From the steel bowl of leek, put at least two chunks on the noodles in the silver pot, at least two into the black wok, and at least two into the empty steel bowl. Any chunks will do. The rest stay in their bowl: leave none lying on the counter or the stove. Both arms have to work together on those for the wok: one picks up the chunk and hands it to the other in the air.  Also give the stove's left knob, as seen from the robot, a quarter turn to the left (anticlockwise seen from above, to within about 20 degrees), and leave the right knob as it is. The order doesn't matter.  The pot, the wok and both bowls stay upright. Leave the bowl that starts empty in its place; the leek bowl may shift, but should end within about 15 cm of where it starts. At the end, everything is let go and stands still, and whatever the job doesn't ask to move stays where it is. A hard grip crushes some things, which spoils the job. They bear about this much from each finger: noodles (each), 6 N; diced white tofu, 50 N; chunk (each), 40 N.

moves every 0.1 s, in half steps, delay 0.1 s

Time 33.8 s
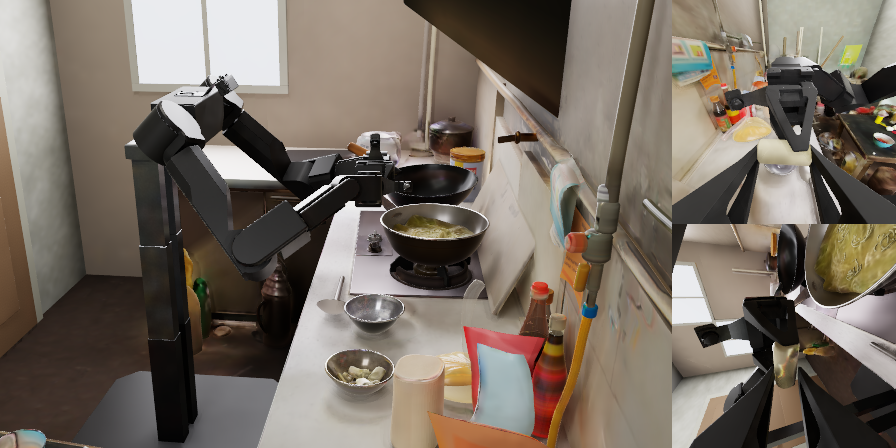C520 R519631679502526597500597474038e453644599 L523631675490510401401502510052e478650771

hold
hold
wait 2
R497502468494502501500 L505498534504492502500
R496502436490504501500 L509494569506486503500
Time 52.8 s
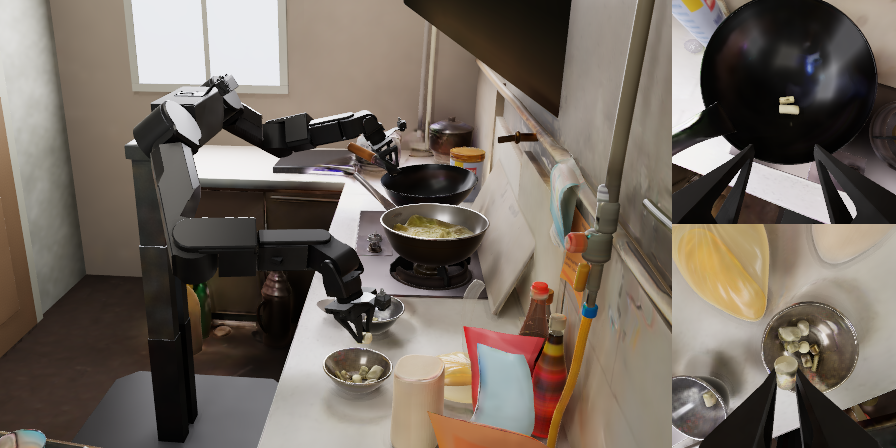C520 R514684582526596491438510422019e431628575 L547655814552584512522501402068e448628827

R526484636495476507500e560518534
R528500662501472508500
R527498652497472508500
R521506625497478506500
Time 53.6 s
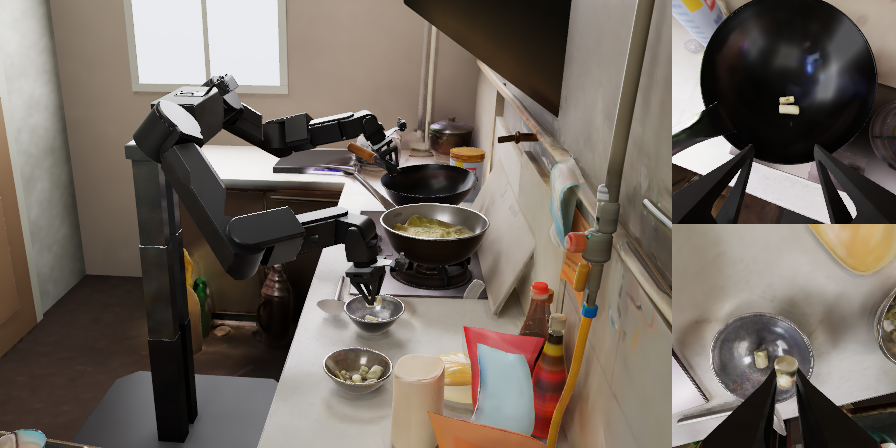C520 R523691627519598494458502409019e452633591 L547655814552584512522501402068e448628827

R500576520e511528529
R489570507497500506500
R491558507
R492540503
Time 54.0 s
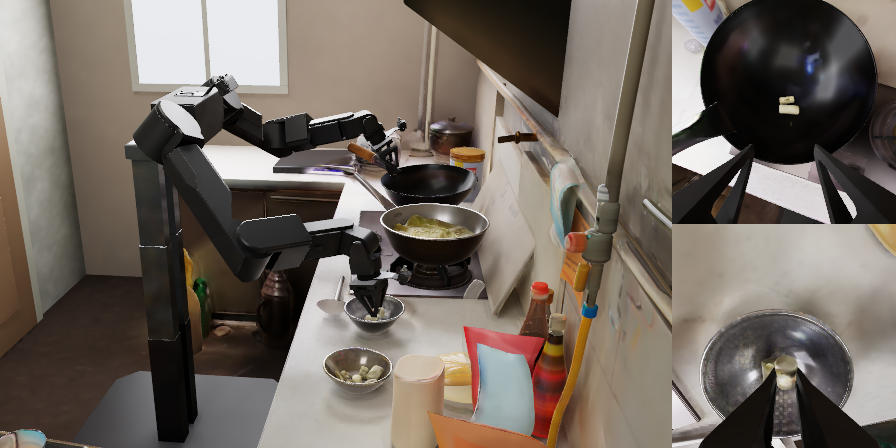C520 R523701629517598492459500409019e455637595 L547655814552584512522501402068e448628827

R492528499
R492518499
R494512501
R494508503502500502516
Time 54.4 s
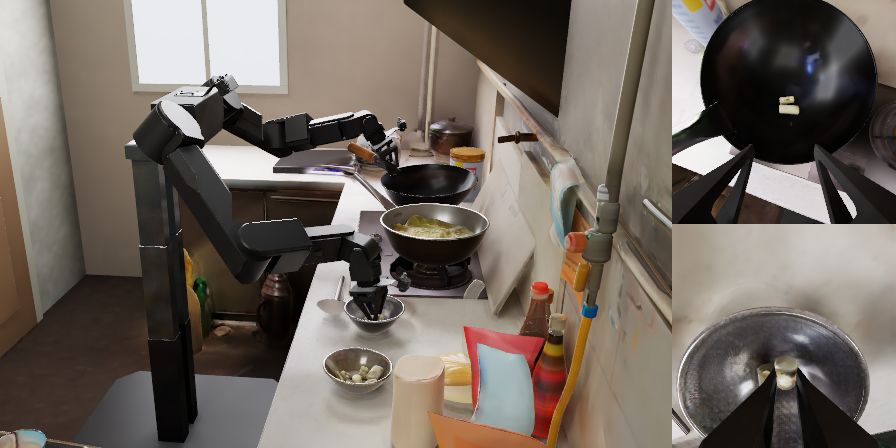C520 R523703629517598492459499409021e455638596 L547655814552584512522501402068e448628827

R494508503502500502516
R496506500500500500511
R496506500
R494506503
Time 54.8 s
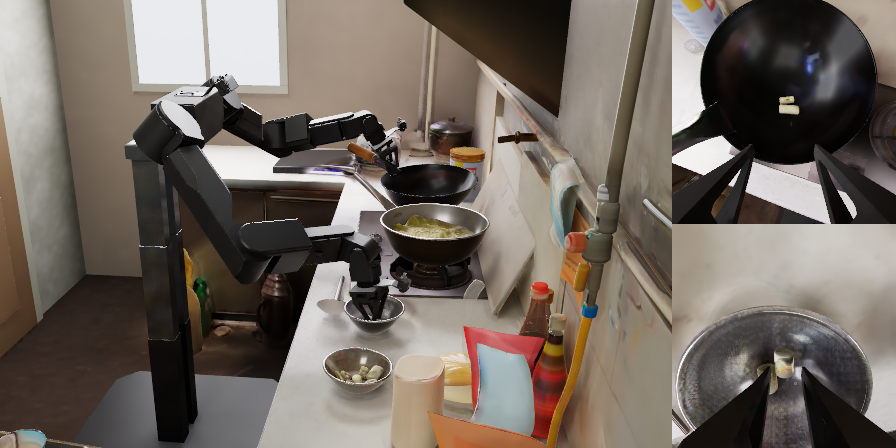C520 R522704629516598492459499409034e455638596 L547655814552584512522501402068e448628827

R496504500
hold
hold
hold
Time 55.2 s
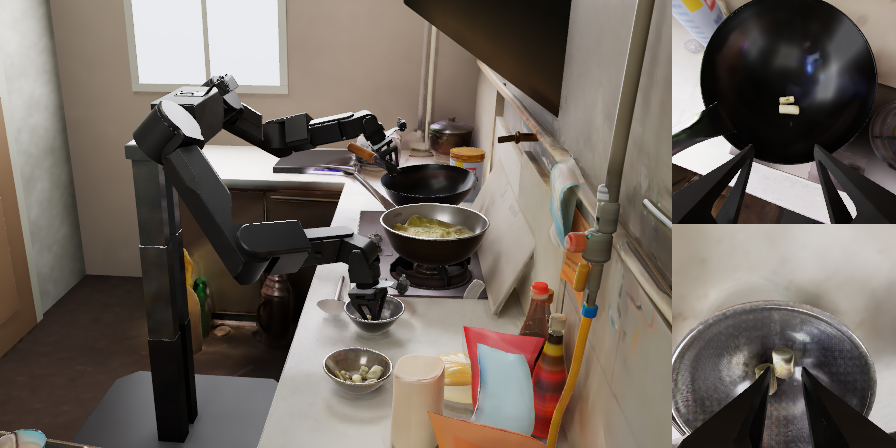C520 R522704629516598492459499409034e454638596 L547655814552584512522501402068e448628827

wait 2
R499464492
R499428486
R500402464500492496500
R506396437497488494500
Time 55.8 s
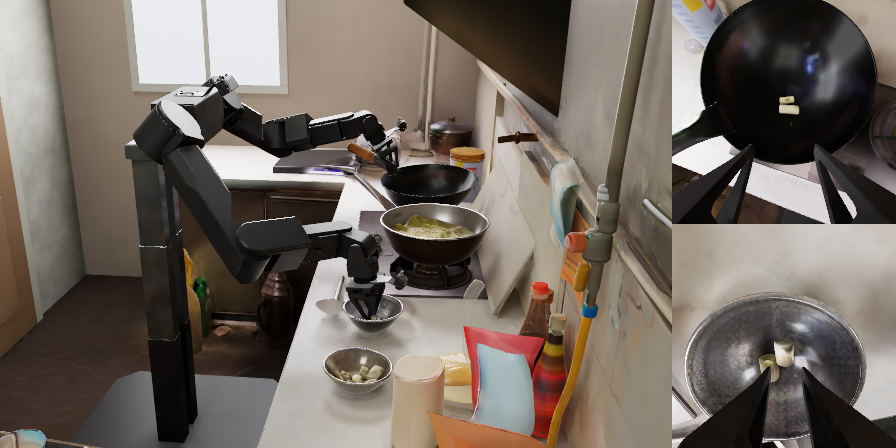C520 R521696629515599495460501408034e453635592 L547655814552584512522501402068e448628827

R487418413496480496500
R480434405496470498500
R471452388496462500500
R473458372496458498500e422422425
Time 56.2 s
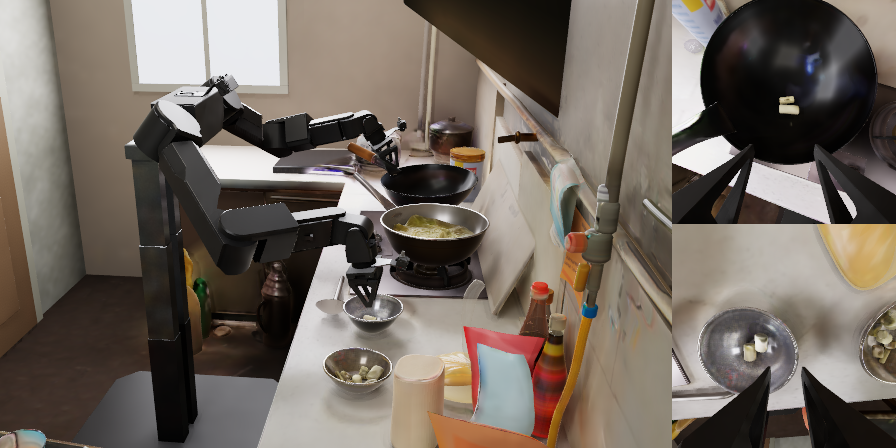C520 R518684614516599498483501401034e444622580 L547655814552584512522501402068e448628827

R470470360496458496500e421424434
R471478350494458497500
R465502351494464503500
R467512353494470503500
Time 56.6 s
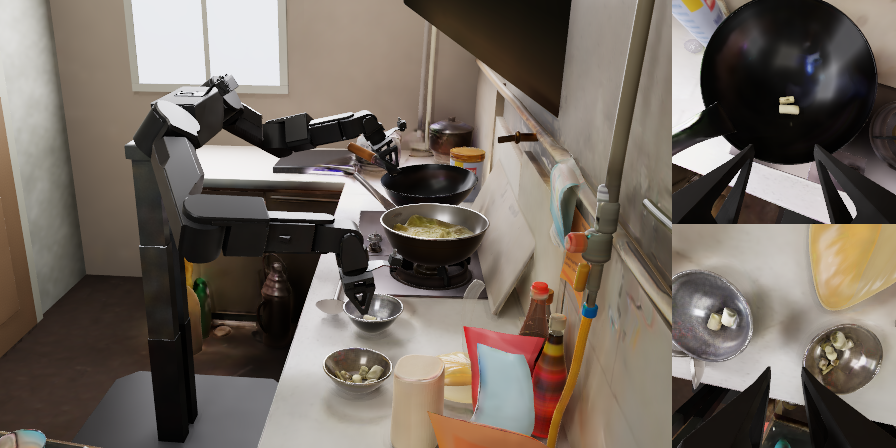C520 R512681591518598506526502403034e432612570 L547655814552584512522501402068e448628827

R475524368494480503500
R478532378494486503500
R484544405494492503500
R490550421494500503500
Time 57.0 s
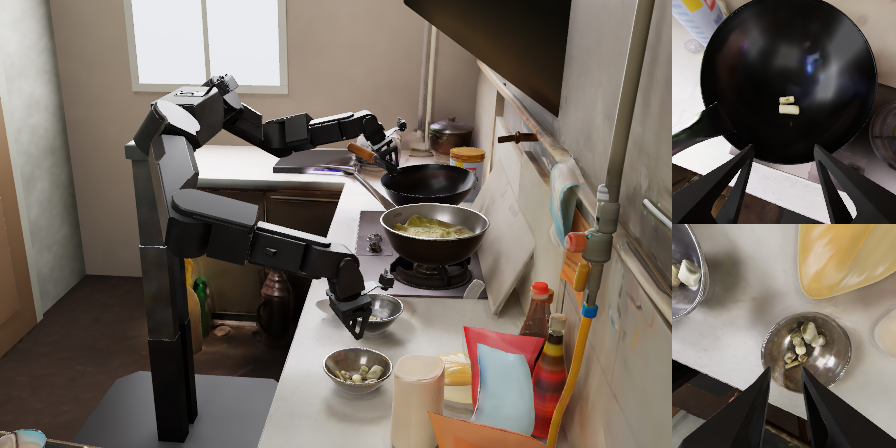C520 R509688573518598508538501408034e430610569 L547655814552584512522501402068e448628827

R495546454
R500546482496500504500
R500536496
R493530495e507520507
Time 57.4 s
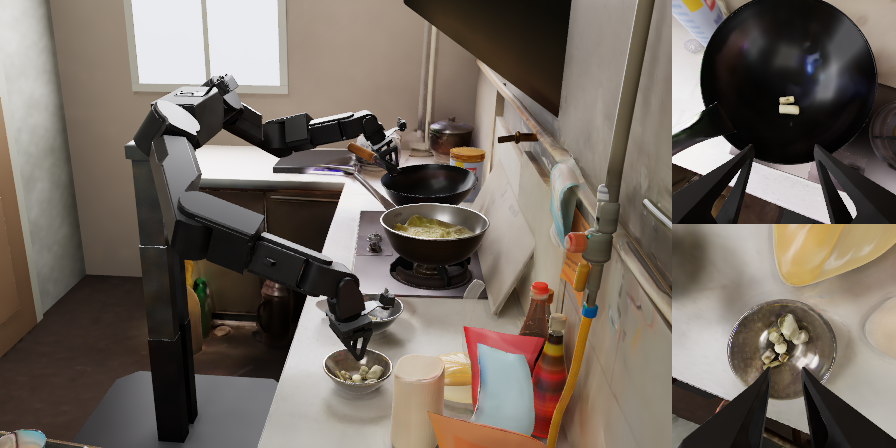C520 R510694570517598507539500408034e432612570 L547655814552584512522501402068e448628827

R493518491e500514504
R497508494
R504498496
R502498496
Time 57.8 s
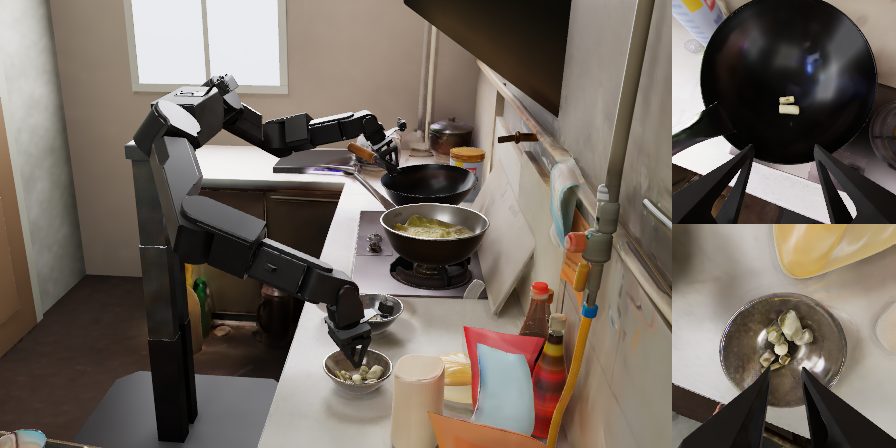C520 R509696570516598507539500408034e432613570 L547655814552584512522501402068e448628827

R502498496
R502498496
R502498498
hold
hold
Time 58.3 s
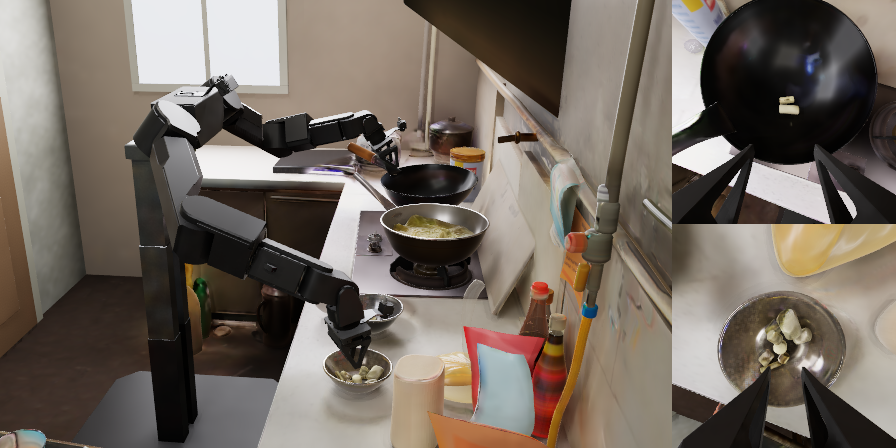C520 R508696569516598506538500408034e433614571 L547655814552584512522501402068e448628827

hold
R506500501502494498500
R512498503502488498500
R518498500502488498500
R522492500502488496500
R516496496500492498500
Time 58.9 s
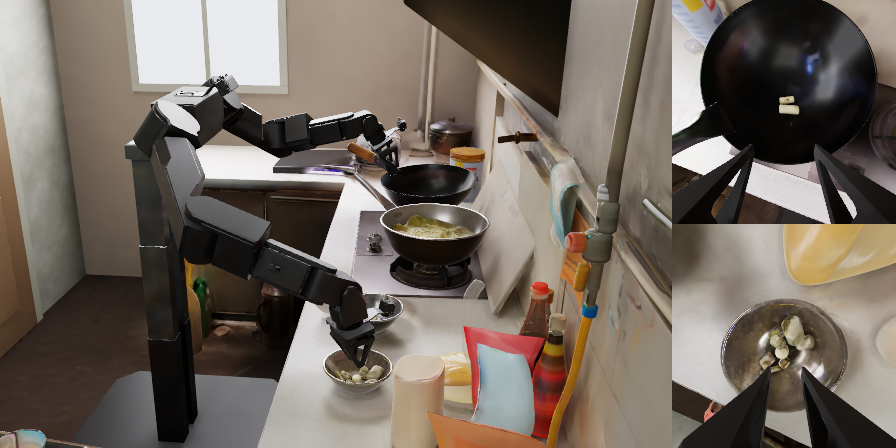C520 R511696571517598510547501412034e435614572 L547655814552584512522501402068e448628827

R512500497500490498500
R512502499500488498500
R514500499500488498500
R514500499500488498500
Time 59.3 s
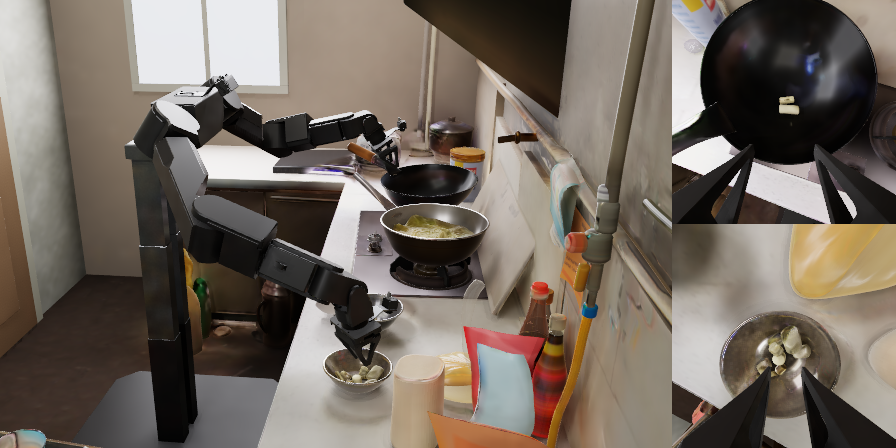C520 R514696571518598512555500416034e439614573 L547655814552584512522501402068e448628827

R512500497500490500500
R512500497500490500500
R514500497500488498500
R514500499500488498500
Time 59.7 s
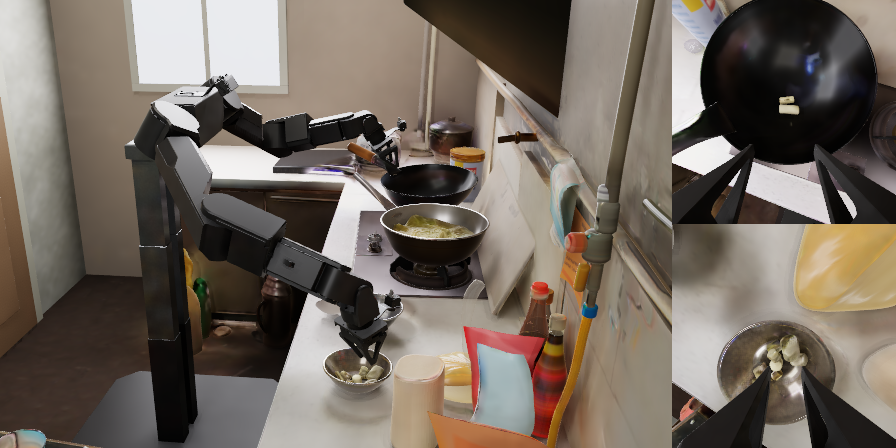C520 R517695572519597515563500422034e443613576 L547655814552584512522501402068e448628827

R512500499500488500500
R510500497500490500500
R508504495
R501512494
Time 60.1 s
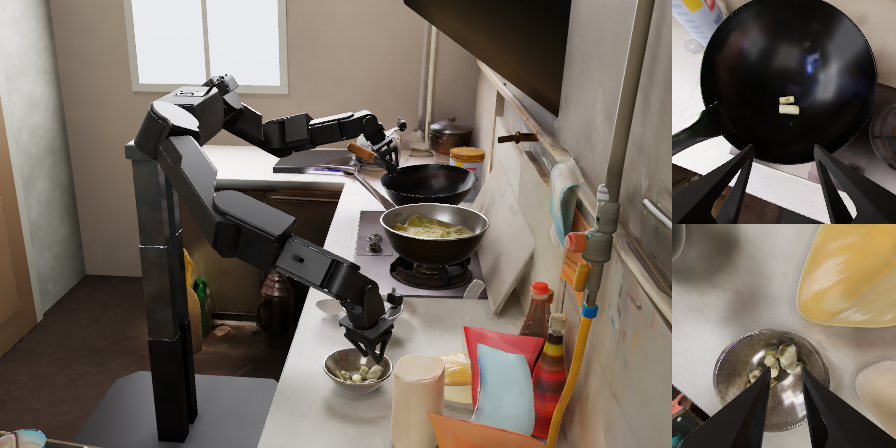C520 R519695573519597517568500426034e447613578 L547655814552584512522501402068e448628827

R500516496
R500518500
R500518500
R498518498
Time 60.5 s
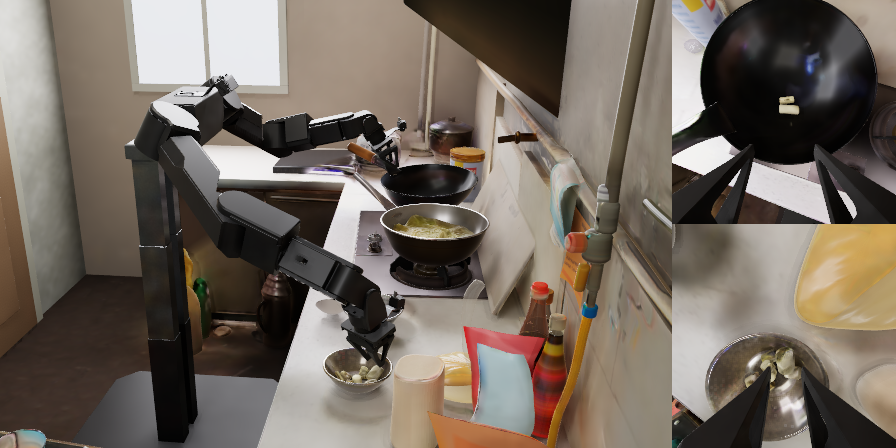C520 R520698573519597517568499426034e450614580 L547655814552584512522501402068e448628827

R496520498
R496520498
R496520500
R498520500
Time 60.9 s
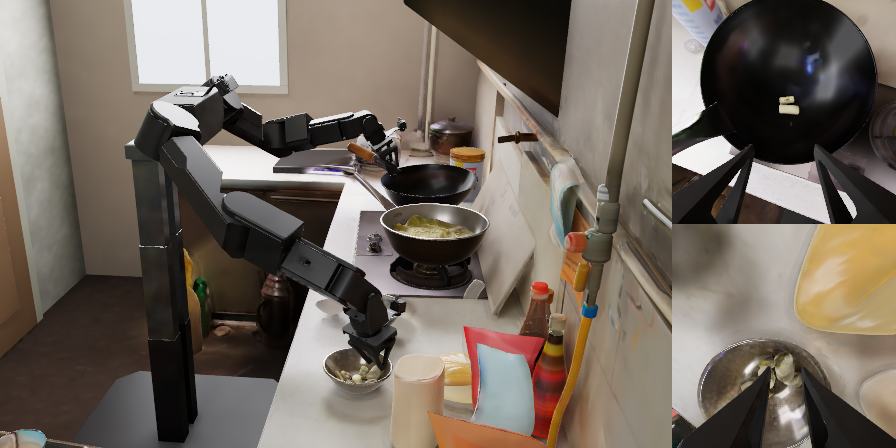C520 R521700573519597517568499426034e451615581 L547655814552584512522501402068e448628827

R496520498
R496522498
R494520499
R494520499
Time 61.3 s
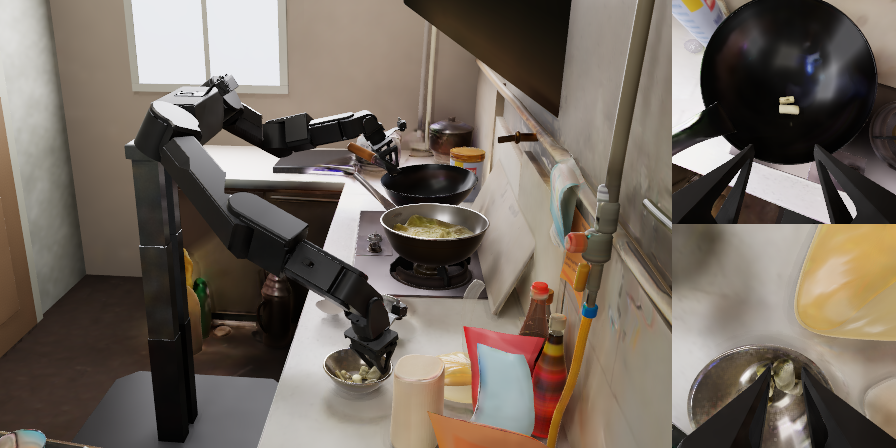C520 R522703574520597517567499426034e454616583 L547655814552584512522501402068e448628827

R494516499
R492514497498500502495
R492510497498500502495
R490508497498500502492
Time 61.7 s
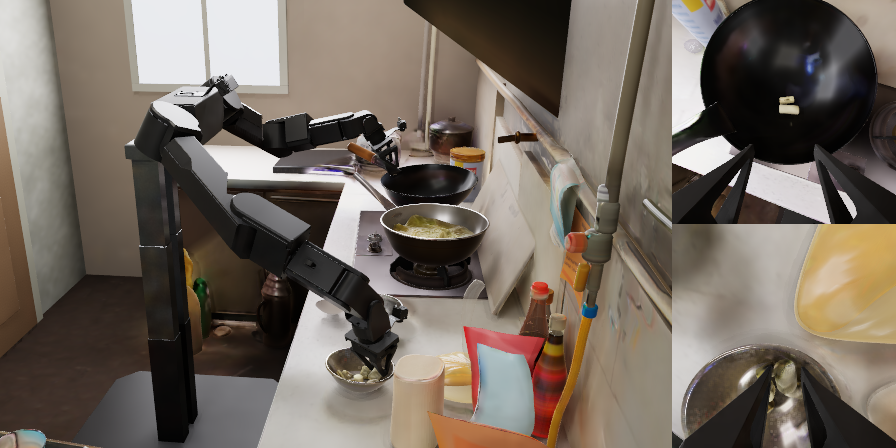C520 R522704574520597516567499426028e454616584 L547655814552584512522501402068e448628827

R490508497500498502492
R490508499500498502492
R493506495498500502492
R496502498500500502495
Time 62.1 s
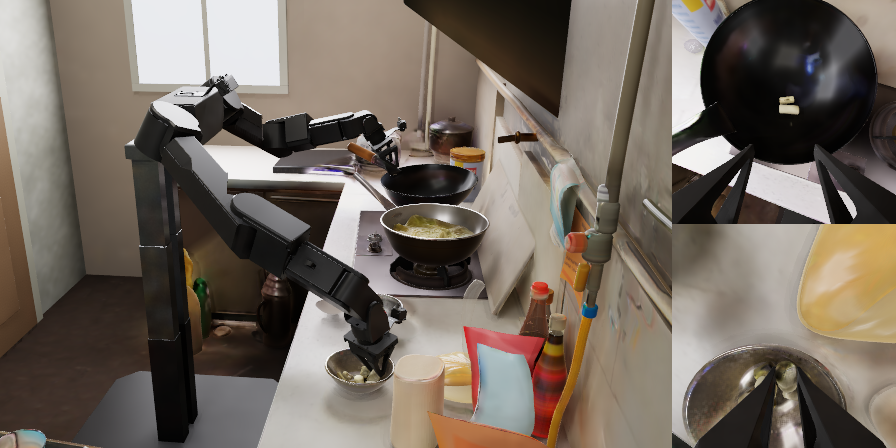C520 R521705574519597516568499427022e454616584 L547655814552584512522501402068e448628827

R496502498500500502495
R498502498500500500506
hold
hold
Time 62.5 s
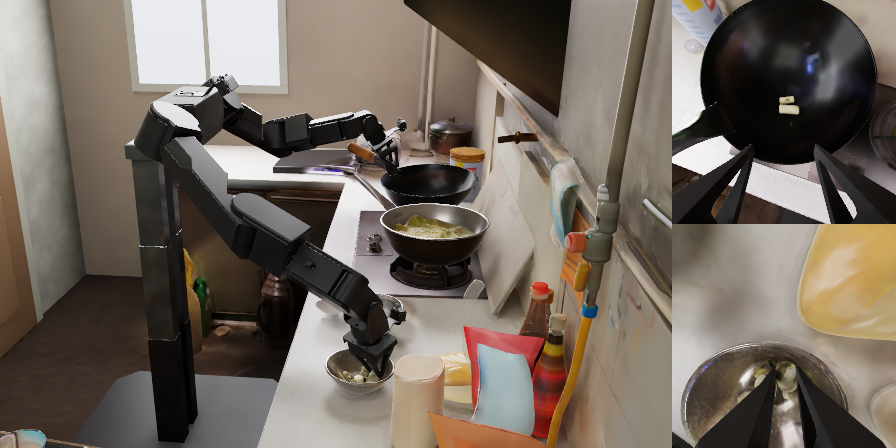C520 R521705573518597516568499427022e454616583 L547655814552584512522501402068e448628827

hold
R498486498
R494472497
R496450496
R493434491
R500420500
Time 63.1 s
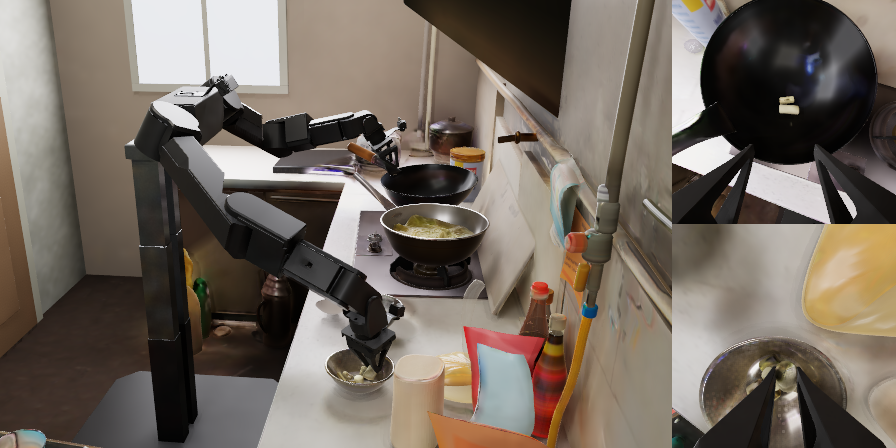C520 R518698573515598515567501426022e449614580 L547655814552584512522501402068e448628827

R506412516501500494500
R519412544503498492500
R526414562505496489500
R539422591507496487500
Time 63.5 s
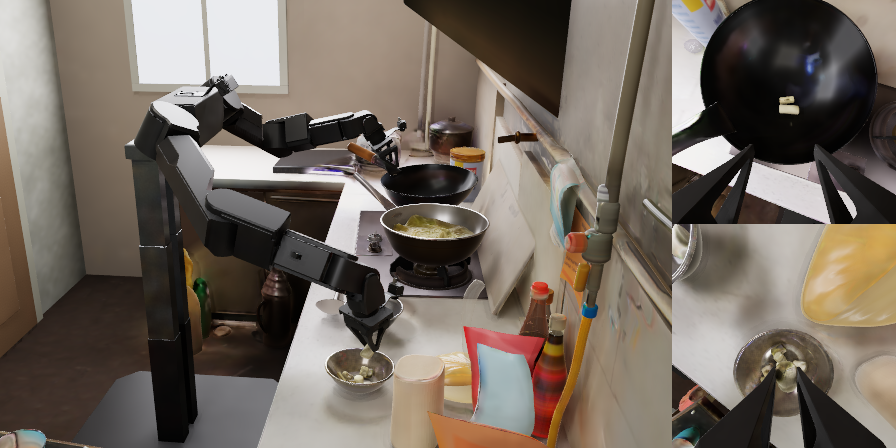C520 R520687581517597516565501424022e443611575 L547655814552584512522501402068e448628827

R549428608507496487500
R553434625507494487500
R558440635507496485500e522522518
R562442657509492485500e535530529
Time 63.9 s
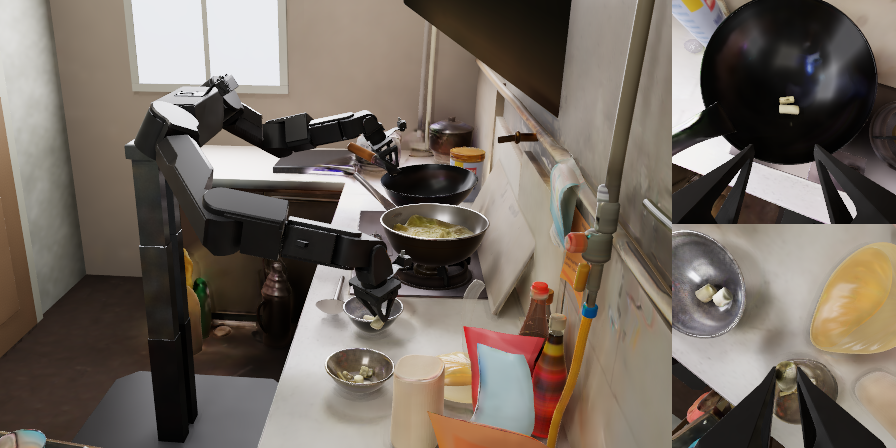C520 R529677600523596517563499423022e446612577 L547655814552584512522501402068e448628827

R559448663513492487500
R549458650509494491500
R550454640509496489500
R553448643509496489500
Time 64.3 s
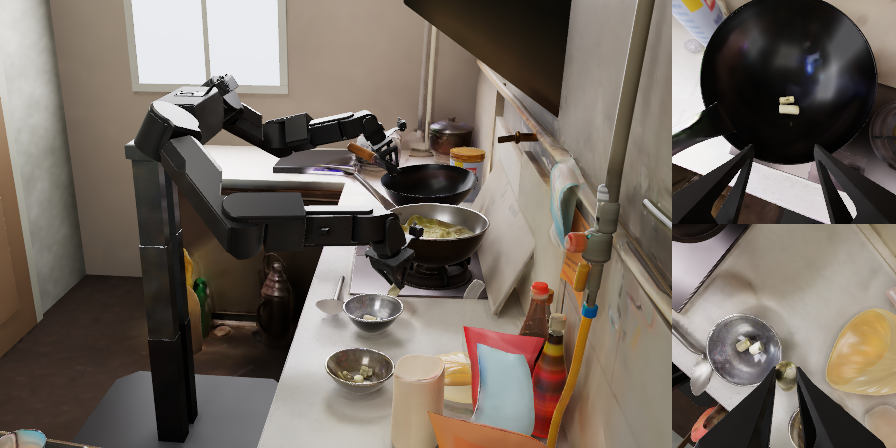C520 R538673627526594522563501423022e455617585 L547655814552584512522501402068e448628827

R557440643509496487500
R559436643509496485500
R556438637507496487500
R554440637507498489500
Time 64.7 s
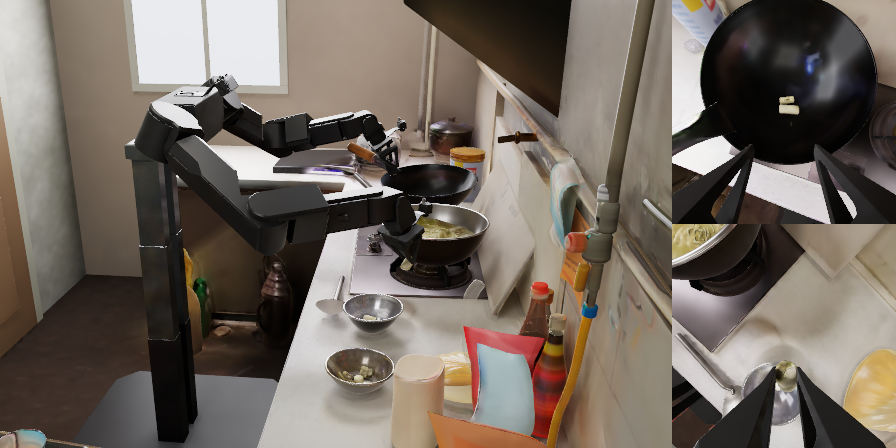C520 R546667650530592526564501423022e465619596 L547655814552584512522501402068e448628827

R556442633507500487500
R555448627507500489500
R555452623507502491500
R558456621505502491500
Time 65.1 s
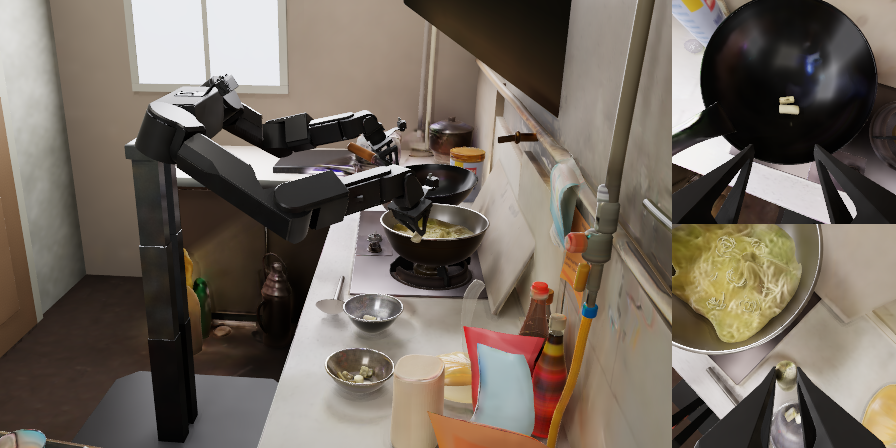C520 R555660676535589530563501423022e477618613 L547655814552584512522501402068e448628827

R554464621505502491500
R551486609503502494500e539490607
R546504602501502494500
R541524588506506497500
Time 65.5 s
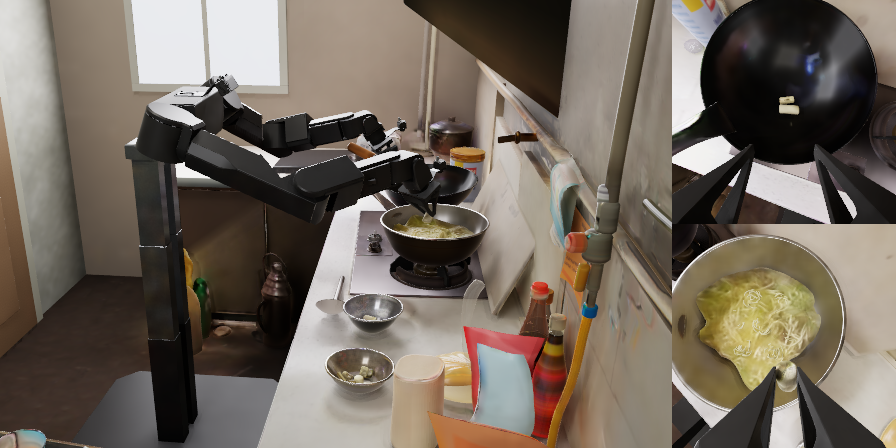C520 R564658700539586532564500423022e485616633 L547655814552584512522501402068e448628827

R538536575504504498500
R533546551
R527552533498506500500
R520544516498506500500
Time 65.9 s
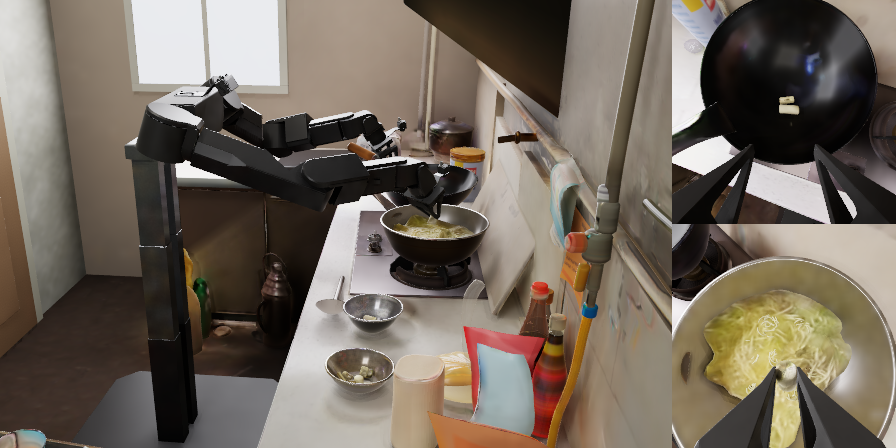C520 R570669714541585535563502422022e487616651 L547655814552584512522501402068e448628827

R515536505
R510522497
R506514495
R504502498
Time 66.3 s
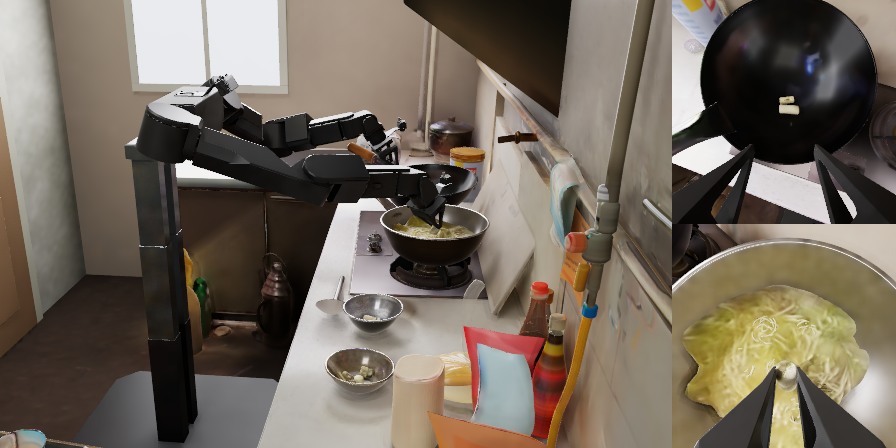C520 R571674714541585533562501421022e487616656 L547655814552584512522501402068e448628827

R502496502
R502494504498498498516
R503492506498498498516
R502492504500500498511
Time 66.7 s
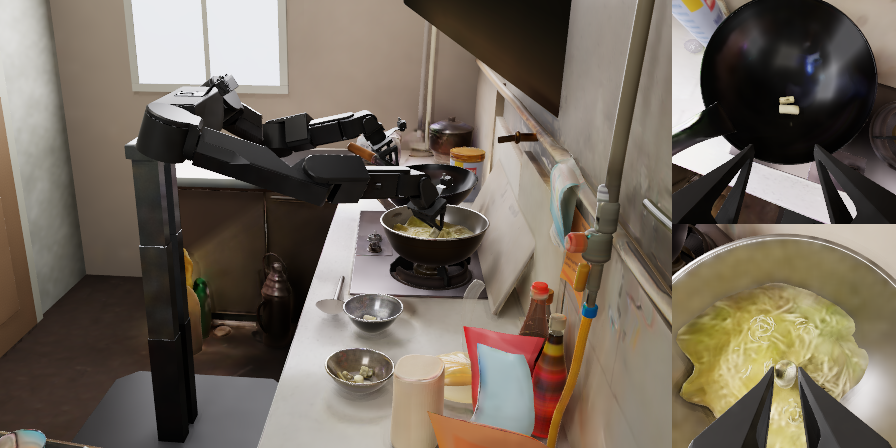C520 R571674714541585533562501421036e487616656 L547655814552584512522501402068e448628827

R502492504
R502494504
R502492504
R502496502
R500496502
R500496502
R500496502
R500496502
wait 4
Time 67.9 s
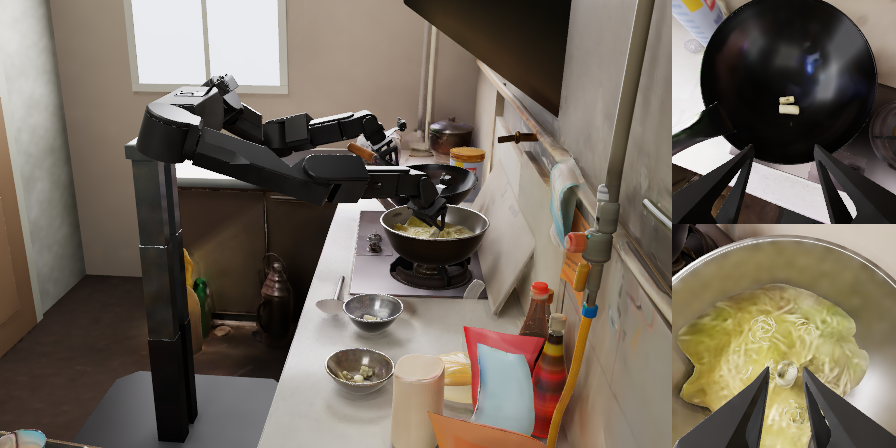C520 R571674714541585533562501422037e487616654 L547655814552584512522501402068e448628827

hold
R496468484
R491436471
R486416445
R484420419502504498500
R470436405502506500500
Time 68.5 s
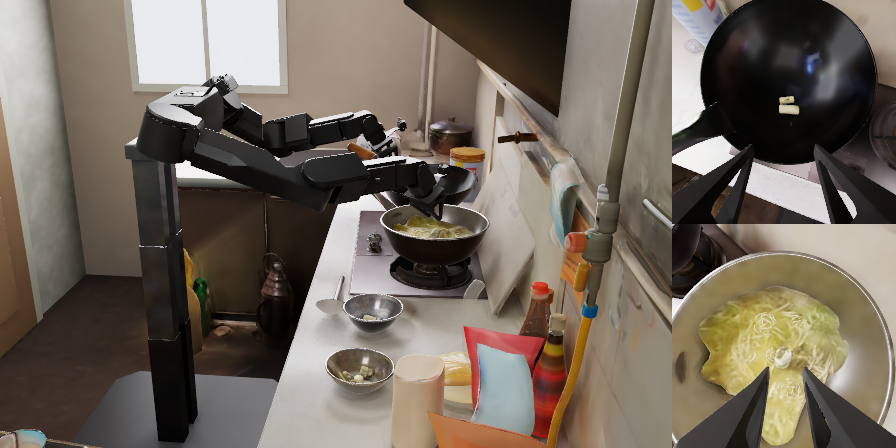C520 R568661706541586530561499421037e486617642 L547655814552584512522501402068e448628827

R458452402504508502500
R447478391502512504500
R438510382501518508500
R432528382501520510500
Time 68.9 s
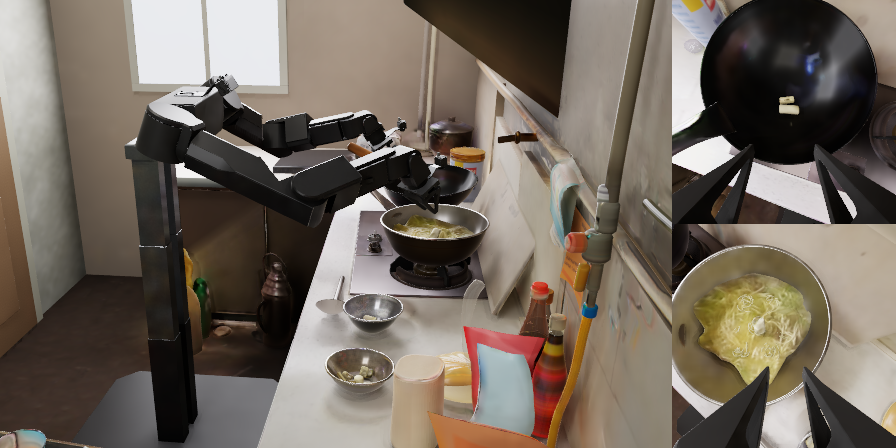C520 R558655682542587525551500414037e479621619 L547655814552584512522501402068e448628827

R430532382501522510500
R430532380501524510495
R429534376499524512495
R429534376499524512500
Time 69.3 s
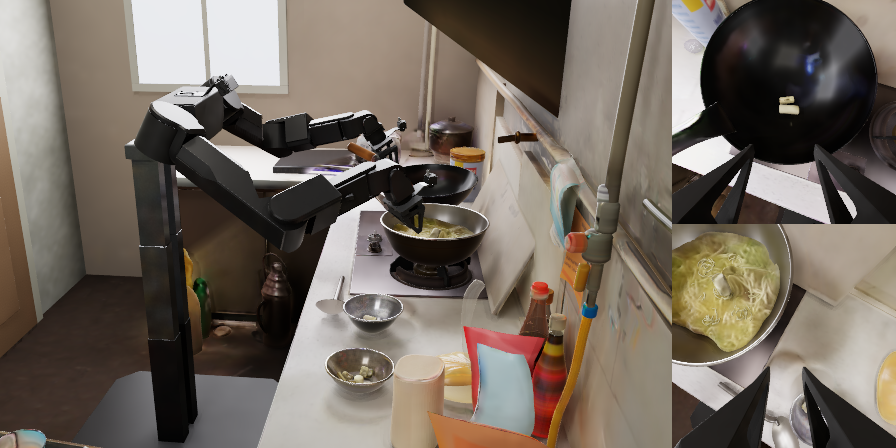C520 R545660660539590518536503407032e466626602 L547655814552584512522501402068e448628827

R431534376499526510500
R429534374499526512500
R427536375499526512500e421484417
R429534372499526512500e420476422
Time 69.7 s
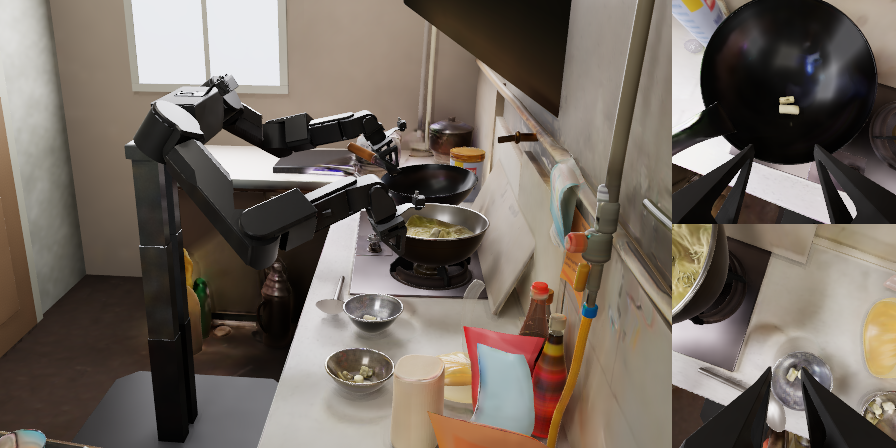C520 R533665637536593511518505402032e452627588 L547655814552584512522501402068e448628827

R426536369493524513500
R423544375497526514495
R425542377499526514495
R429534371497528512500
